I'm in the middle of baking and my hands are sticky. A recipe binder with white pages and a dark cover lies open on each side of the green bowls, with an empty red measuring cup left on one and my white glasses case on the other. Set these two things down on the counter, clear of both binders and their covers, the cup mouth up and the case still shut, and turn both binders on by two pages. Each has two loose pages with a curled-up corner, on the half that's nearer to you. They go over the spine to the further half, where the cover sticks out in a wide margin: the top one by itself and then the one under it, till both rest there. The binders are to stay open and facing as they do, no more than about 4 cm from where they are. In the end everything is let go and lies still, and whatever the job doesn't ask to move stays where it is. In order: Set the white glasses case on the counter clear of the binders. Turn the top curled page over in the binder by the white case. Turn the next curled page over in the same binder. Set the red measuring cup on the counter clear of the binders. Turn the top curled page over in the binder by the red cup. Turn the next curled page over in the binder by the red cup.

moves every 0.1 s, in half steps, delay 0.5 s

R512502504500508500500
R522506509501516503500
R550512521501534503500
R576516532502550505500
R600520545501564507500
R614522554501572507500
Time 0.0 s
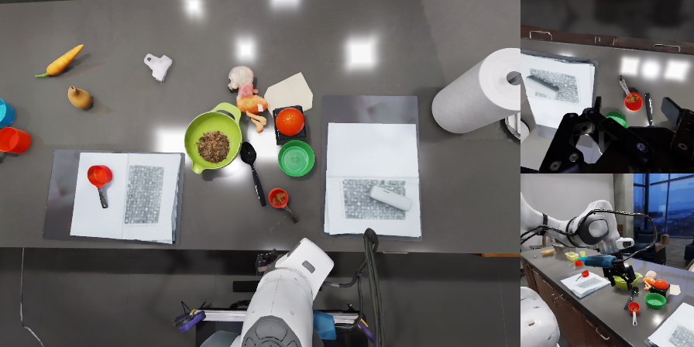C582 R509662221514598514401515494088e497576094

R619524562500578509500
R622528565500580509500
R619532566500580509500
R619534566502580510500
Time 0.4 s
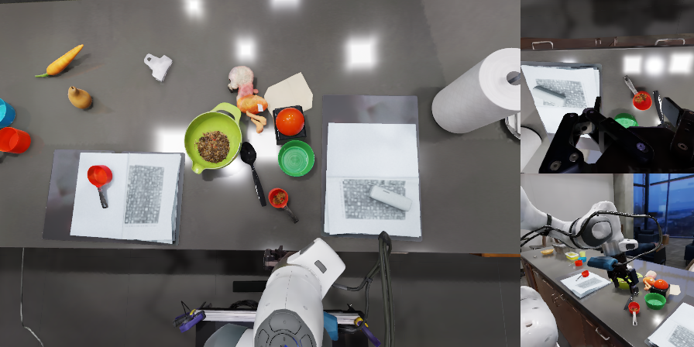C582 R517664223514598512402513514088e495574099

R615538566502580510495
R613540565502582510495
R611544564503582513495
R608548565503582513500
